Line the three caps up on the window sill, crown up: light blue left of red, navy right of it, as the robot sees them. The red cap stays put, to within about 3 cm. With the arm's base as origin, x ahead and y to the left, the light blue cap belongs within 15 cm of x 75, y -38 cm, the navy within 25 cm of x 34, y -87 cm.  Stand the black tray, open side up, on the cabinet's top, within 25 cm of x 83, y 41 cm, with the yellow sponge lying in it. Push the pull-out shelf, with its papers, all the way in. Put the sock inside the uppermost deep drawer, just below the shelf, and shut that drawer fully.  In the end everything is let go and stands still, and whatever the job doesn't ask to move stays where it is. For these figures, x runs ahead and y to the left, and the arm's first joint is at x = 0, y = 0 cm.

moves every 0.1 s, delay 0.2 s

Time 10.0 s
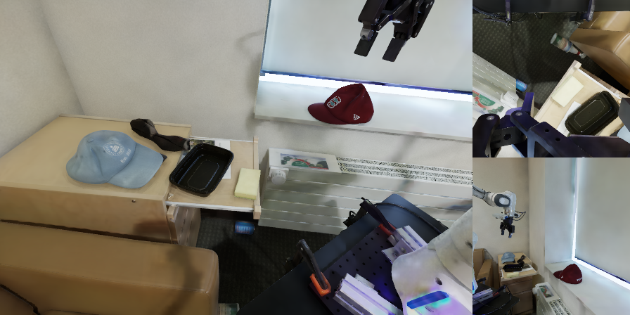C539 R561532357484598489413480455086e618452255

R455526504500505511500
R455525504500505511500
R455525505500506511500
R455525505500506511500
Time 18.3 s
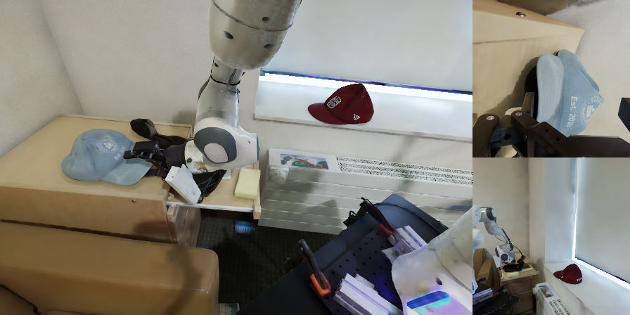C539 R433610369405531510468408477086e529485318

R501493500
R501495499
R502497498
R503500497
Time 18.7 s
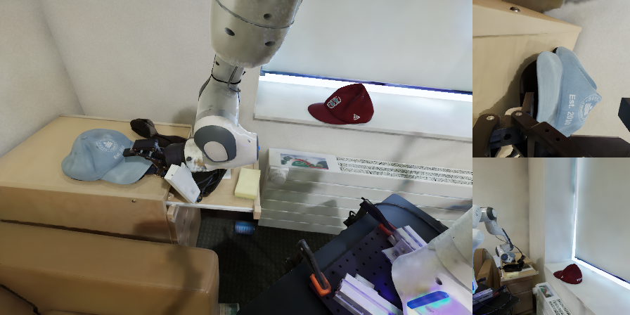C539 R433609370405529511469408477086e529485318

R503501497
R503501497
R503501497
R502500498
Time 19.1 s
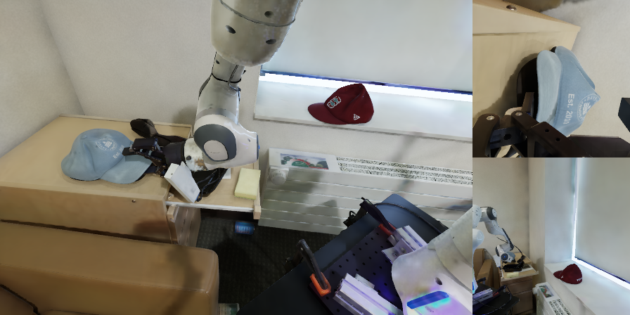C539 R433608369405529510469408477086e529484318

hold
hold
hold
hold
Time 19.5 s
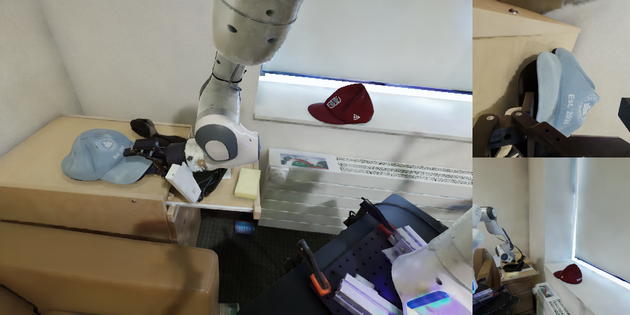C539 R434608369405530510469408477086e530484318

hold
R499501500500500500460
R499501500500500500460
R499501500500500500460
R499500500500500500460
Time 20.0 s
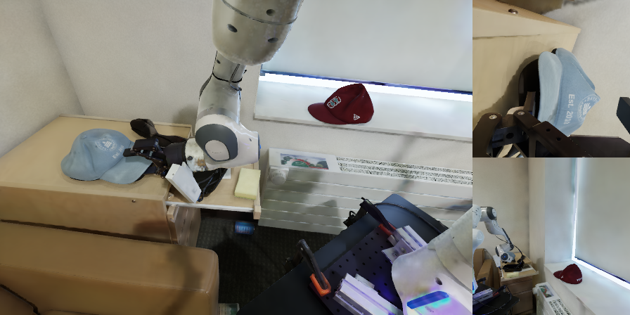C539 R434608369405530510469408477072e530484318

R499500500500500500460
R499500500500500500460
R499500500500500500460
R499500500500500500468
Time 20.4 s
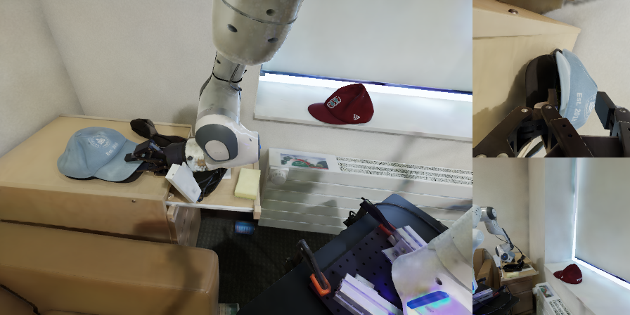C539 R434608369405530510469408477033e530484318

R499500500500500500477
R499500500500500500487
R500501500500500500492
R500501500500500500493
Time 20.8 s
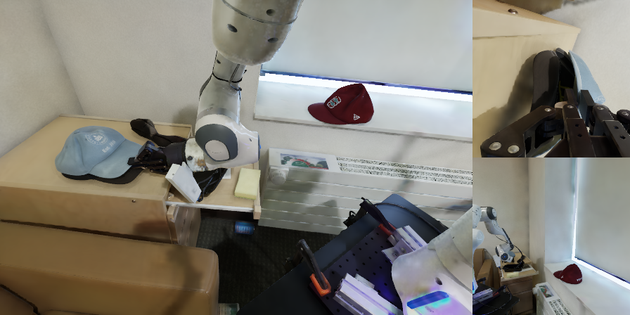C539 R434608369405530510469408477008e530484318

R500501501500500500493
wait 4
R500493501503499502493
R500485501506499504493
R500472501511498508493
R502462501514497510493
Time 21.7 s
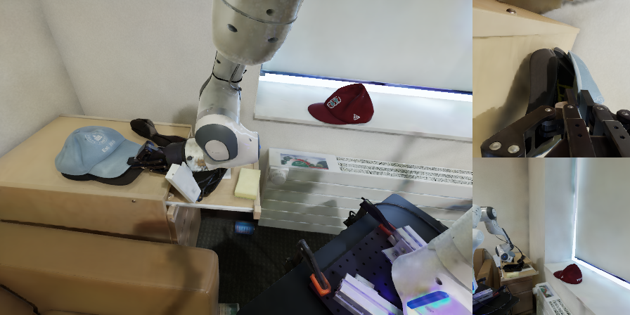C539 R433607369405528510470408475007e530484318

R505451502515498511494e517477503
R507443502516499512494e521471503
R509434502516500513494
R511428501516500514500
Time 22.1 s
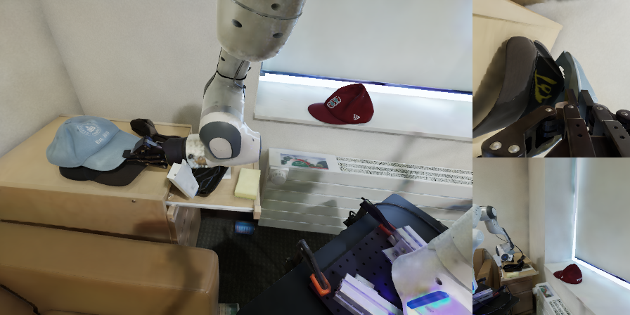C539 R432598369402517508481410462002e532481318

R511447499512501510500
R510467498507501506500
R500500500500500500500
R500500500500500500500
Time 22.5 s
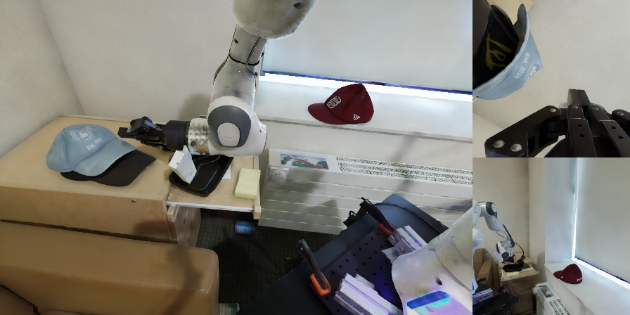C539 R433581369401505509491414450000e536474318

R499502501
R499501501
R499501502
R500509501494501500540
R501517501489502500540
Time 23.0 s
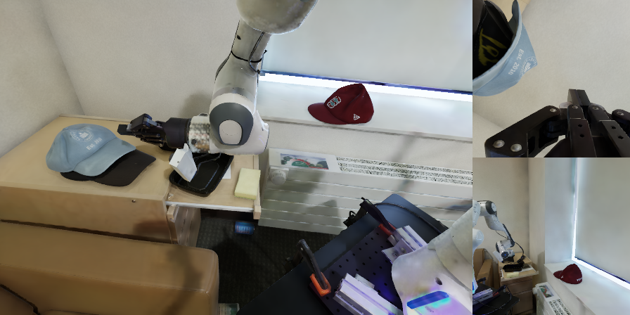C539 R433581369401505509491414450000e537473318

R502528501482503500540
R503537502477504500534
R503541504474505501525e496524525
R501542506473506501516e497526528
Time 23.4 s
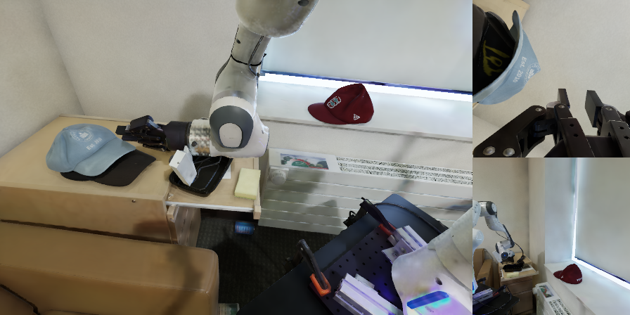C539 R434585367401507509490408462031e537475320

R497538509473506502506
R493535511473506502500
R485529511480505501500
R478525510487504500500
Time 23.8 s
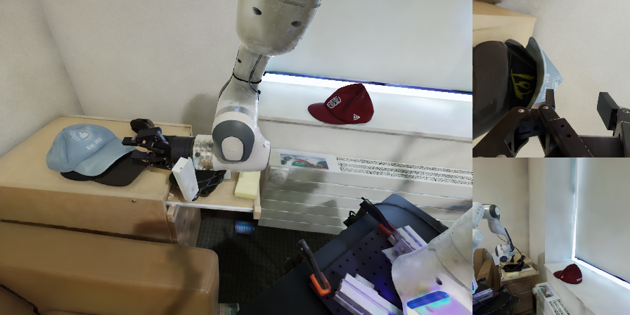C539 R436595367401508511490401486047e536480325

R473518510493503500500e495523515
R473513510495503500500e497520514
R476510512496503500500
R483509513498503500500
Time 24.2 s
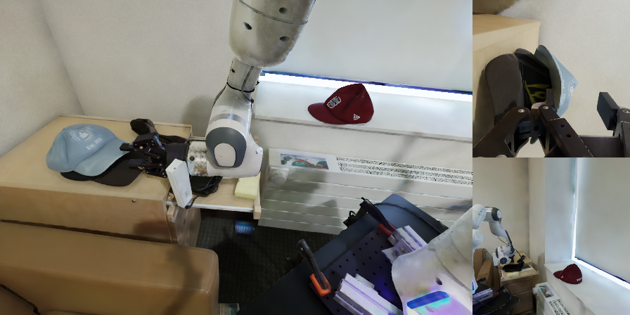C539 R430600366401509511491401496047e535485328

R486510511
R487510509e501514512
R487510508e502514513
R487509509
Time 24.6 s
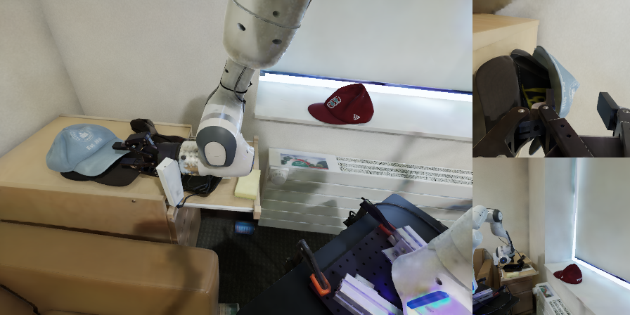C539 R426600368401509512491400496047e535487330

R487509510
R489510508
R491510506
R493510505e501510509
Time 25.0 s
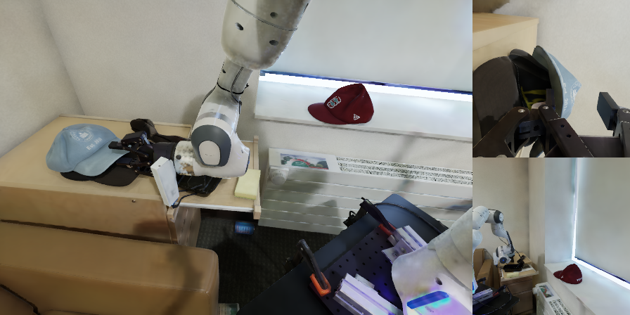C539 R424600369401508513491400497047e535488331

R495509505e502509509
R496508506
R497508506
R497508505
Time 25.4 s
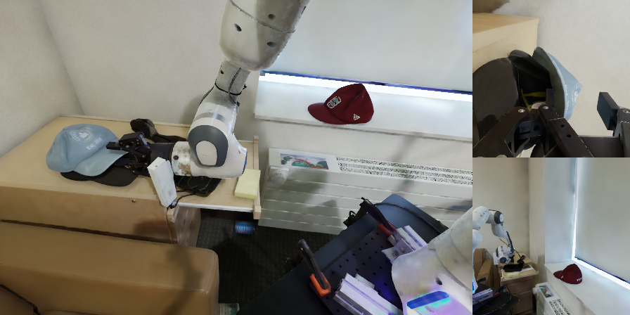C539 R423600369401508513491400498047e535489332

R497507504
R498505502
R499503501
hold
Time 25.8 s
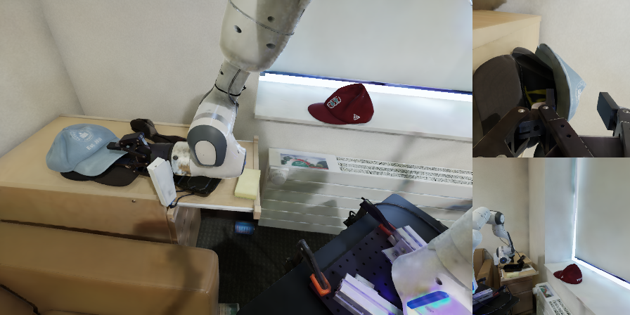C539 R422602370401509514491400498047e535490333

hold
hold
hold
R501499500500500500460
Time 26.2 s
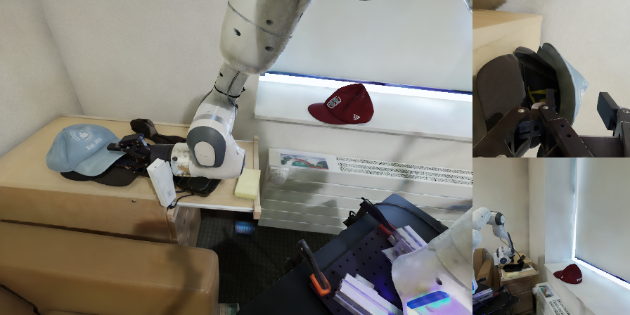C539 R422603370401509514491400498047e535491334

R501499500500500500460
R501499500500500500460
R501499499500500500466
R501499500500500500476
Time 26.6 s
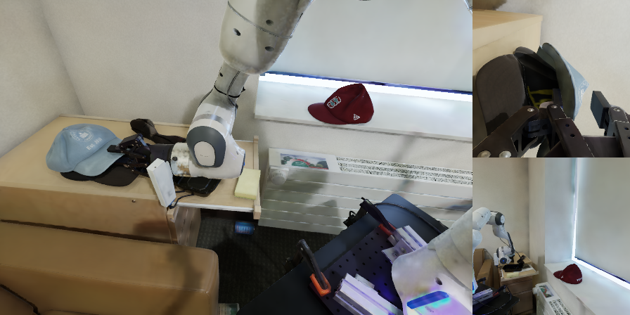C539 R422603370401509514491400498024e535491334

R501499500500500500486
R501499500500500500491
R501499500500500500492
R501499500500500500492
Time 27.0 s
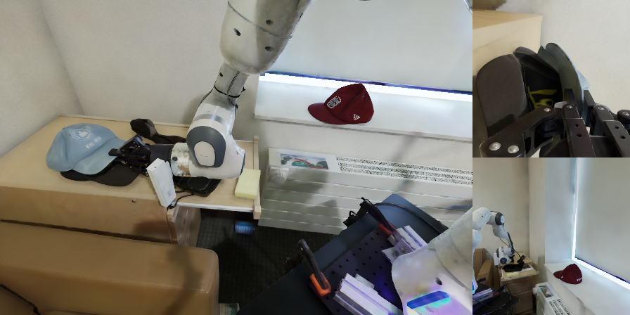C539 R422603370401509514491400498009e535491334

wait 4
R501491500
R501484499500500501492
R501473499500500502492
R502465499500500503492
R503456498500500504492e518471499
R505451497499500504492e521467499
R508444496499500504492
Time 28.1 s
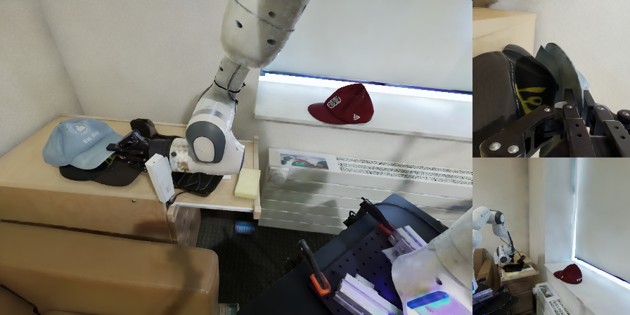C539 R421596371401507514493400496009e537487333

R510439496500500503492
R509454494
R508469493
R506485492
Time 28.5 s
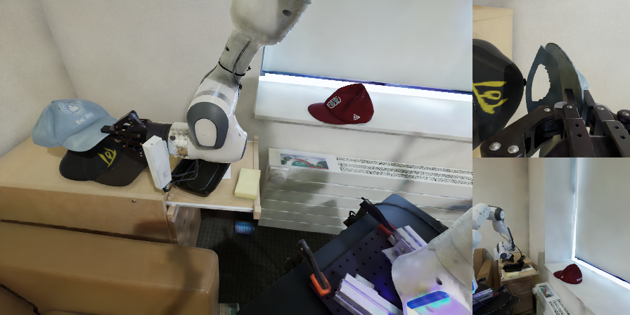C539 R422581372401502514497400495009e542480333

R505494494
R503498495
R502498497
R501496498
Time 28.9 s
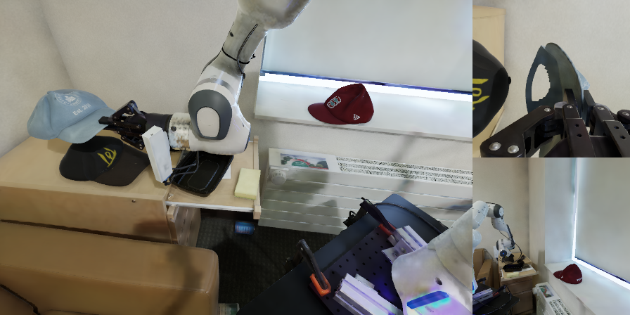C539 R423579371401503514496400495009e544476331

R501495499
R501495500
R500496500
R500498500
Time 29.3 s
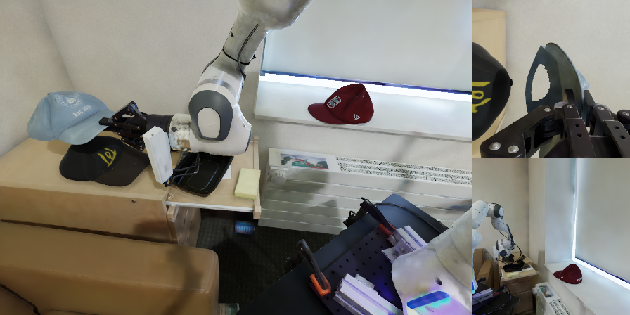C539 R423578370401503514496400496009e544475331

hold
hold
hold
hold
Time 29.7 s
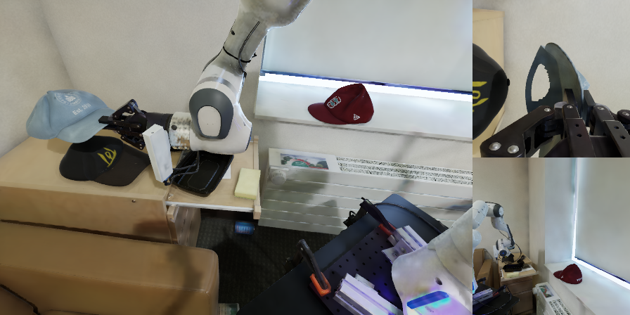C539 R424577370401503514497400497009e545474331

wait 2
R512499502
R524498504
R538495505500501501492
R547493506
R552490506
R553489505501501500492
R553488504
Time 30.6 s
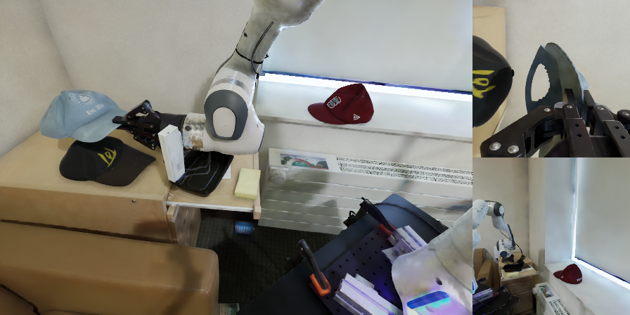C539 R434577372401502515497400498009e549471332

R552488503
R552487503501501501492
R552487503
R551488504
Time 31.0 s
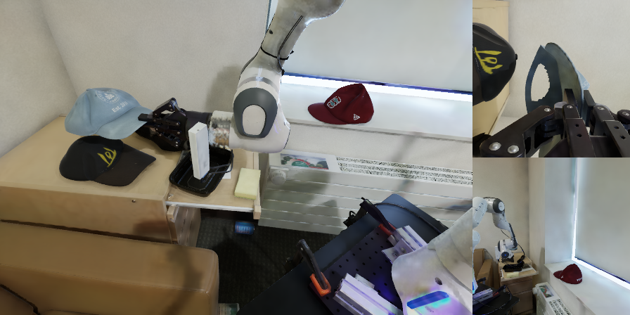C539 R449576374401502516497400497009e555466332

R551488504501501500492
R551487505
R550487505
R550486505501501501492
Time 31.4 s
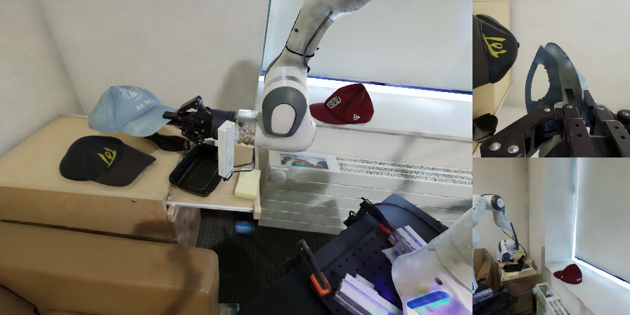C539 R464574376402502518497400497009e561462331

R550486506
R550487506
R550487507501501501492
R549488508
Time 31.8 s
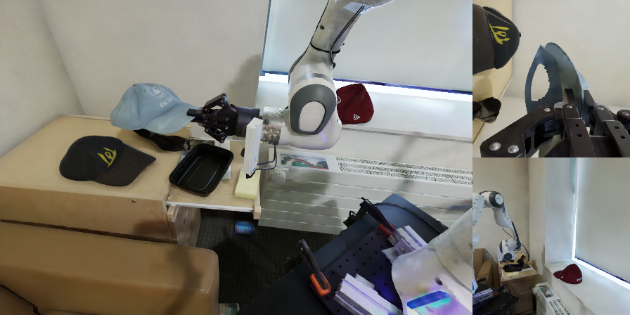C539 R478572377402502518497400496009e567458330

R549488509501502501492
R549488509
R548488510
R548489511501502501492
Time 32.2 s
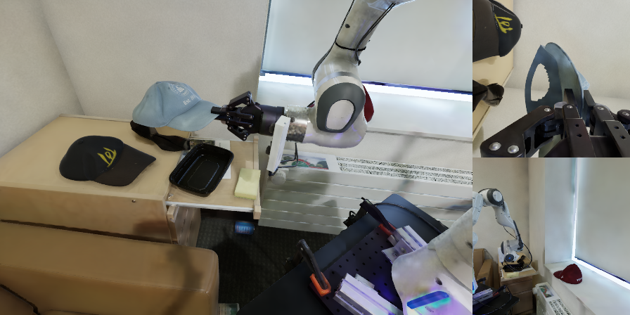C539 R493571379402502520497400496009e573456330

R548489512
R548490512501503501492
R548490513501505501492
R548491514501508501492
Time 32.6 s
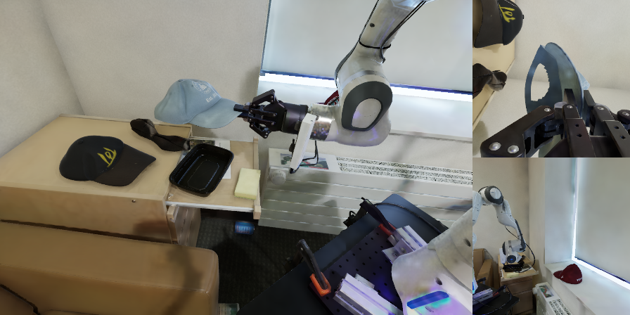C539 R509570382403502522497400496009e580454330

R548491514501510501492
R548491514501511501492
R549491514502511501492
R549492515503512501492
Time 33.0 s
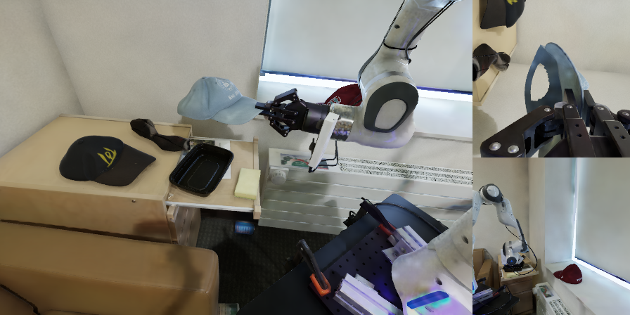C539 R521569386405502530497400497009e584453330

R550492516503512500492
R550493517503512500492
R549494517503512499492
R549494517504512499492
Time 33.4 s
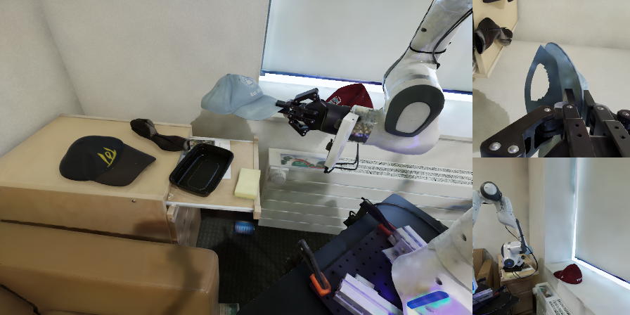C539 R535569390409501542498400499009e589453330

R549494517504512499492
R549495518504512499492
R550495518504512499492
R550496519504512499492
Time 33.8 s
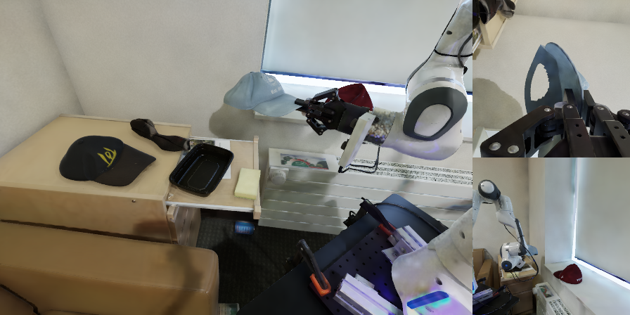C539 R549569394415502553497400499009e593452329

R550497519503512499492
R548499522503513499492
R547501525503514499492
R544503532502516499492
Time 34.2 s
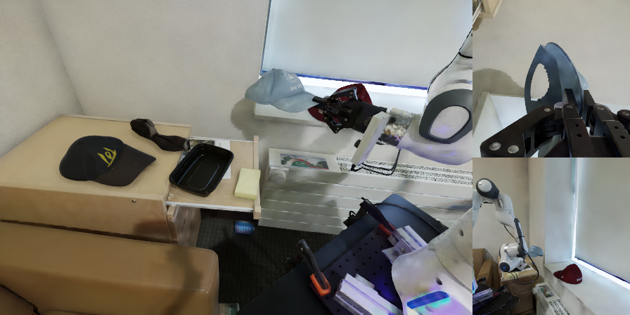C539 R564568400423501564497400498009e597452329

R542505538502518499492e506507511
R534508545502518499492
R527511550501517499492
R515515555501515498492
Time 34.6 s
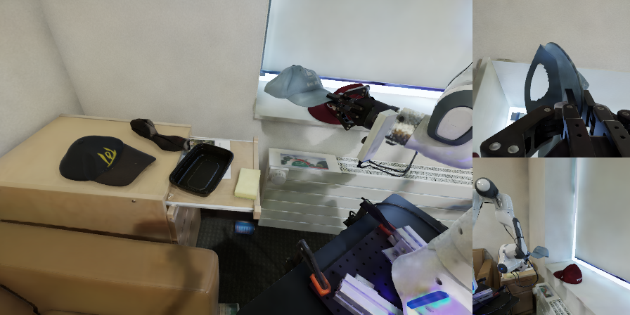C539 R574568407434500575498400497009e599453330

R506518558500514498492
R496519558499513498492
R489519557499511498492
R482519556499510498492
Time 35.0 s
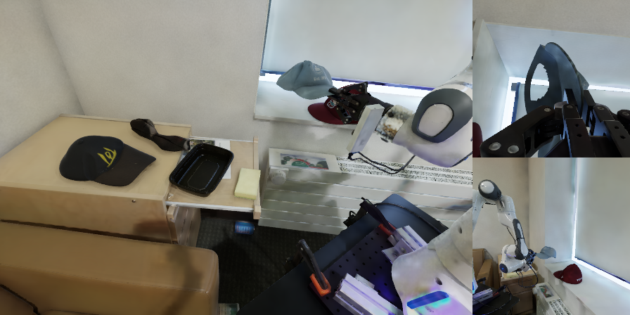C539 R577570421448499586497400497009e596455334

R478518555499510498492
R477519554499510498492
R476519554499509498492
R476519553499509498492
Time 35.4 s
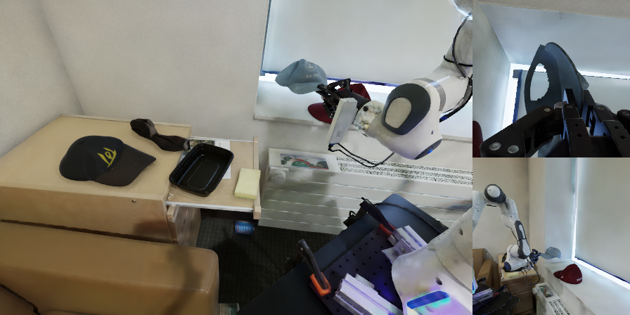C539 R571572433456499590497400498009e592458337

R477519554500510497492e499523527
R477522553500510497492e530528531
R478524553500511497492
R487529551500511497492
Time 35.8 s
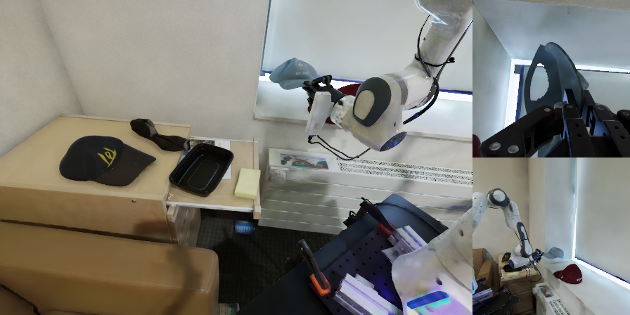C539 R562575444463500593497400499009e592462342

R495534550500512498492e572557540
R498541545499509498492e557560539
R496548538498507499492
R495549530498504499492
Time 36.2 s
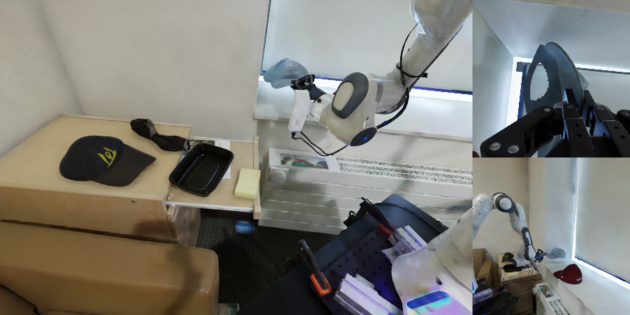C539 R558579454470500595495400499008e606470349

R493546523498502498492
R493539519e523547521
R494529515e526539514
R496524514
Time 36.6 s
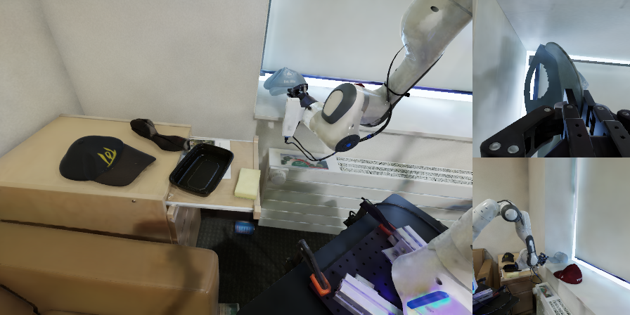C539 R558590459474502596496400501009e614482356

R501523513
R500522512e522532507
R498521511e522532506
R497522510
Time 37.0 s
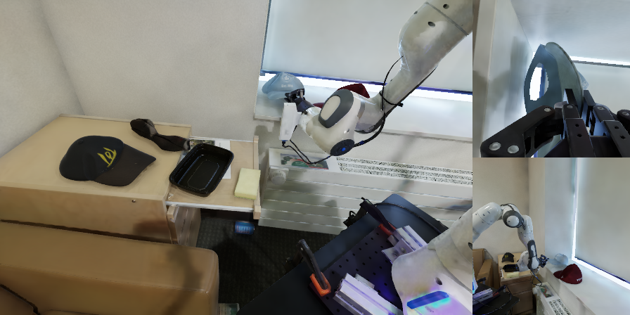C539 R557594461474502596496400501009e619488358

R499524510498500498492
R499526509497500498492e519532505
R498524508497500498492e520531503
R499522507497500498492
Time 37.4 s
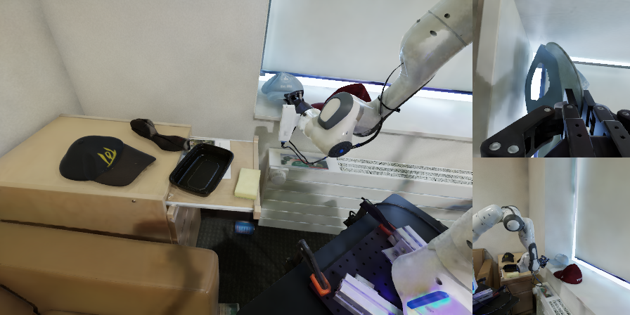C539 R557596462473501596495400500009e624493359

R500521506497501499492
R500520505497501499492
R499519504497500498492
R499519504497500498492
